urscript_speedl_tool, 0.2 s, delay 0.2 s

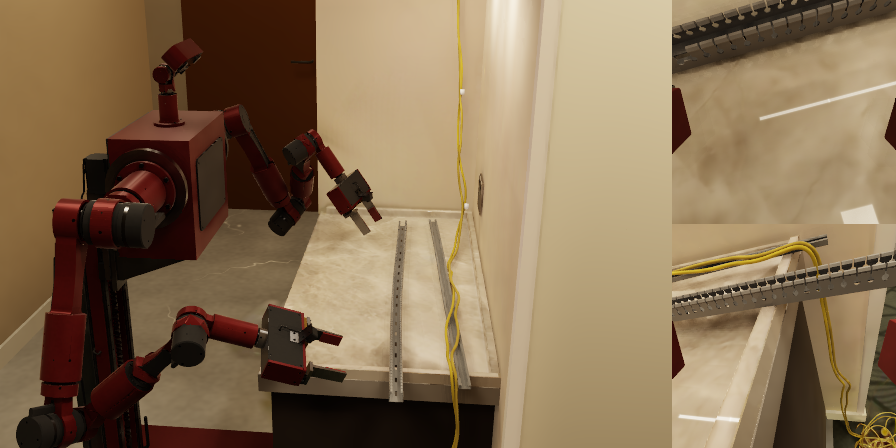R 1 760 1334, 92 35 15, 6 25 -97, 92. L 99 765 2106, 56 81 -17, -37 6 -93, 92. Camera 829, 0 34 94, 100 0 0

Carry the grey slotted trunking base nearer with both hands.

speedl(in_tool([0.063, -0.072, 0.109, 0.76, -0.27, -0.55]), a=5) # right
rq_move(1) # right
speedl(in_tool([0.085, 0.057, 0.020, -0.22, -0.20, 0.92]), a=5) # left
rq_move(1) # left
